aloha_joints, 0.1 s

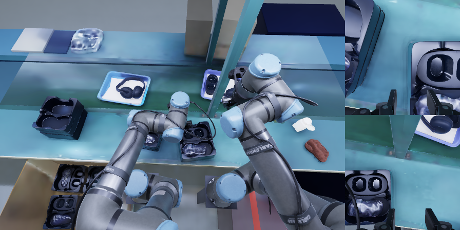R joints -62 -57 -110 -96 87 18, 319 -209 376, 17 -1 -99, 16 -99 3, 42. L joints -100 -69 -133 -69 90 -21, 281 28 158, 0 0 -100, 19 -98 0, 43. Camera -96 33 1068, 46 3 -89, 5 -100 -1
[-1.738, -1.212, -2.324, -1.202, 1.575, -0.363, 0.49, -1.074, -0.987, -1.916, -1.683, 1.512, 0.319, 0.48]

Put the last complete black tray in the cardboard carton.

[-1.796, -1.206, -2.319, -1.213, 1.574, -0.402, 0.48, -1.074, -0.987, -1.916, -1.683, 1.512, 0.319, 0.48]
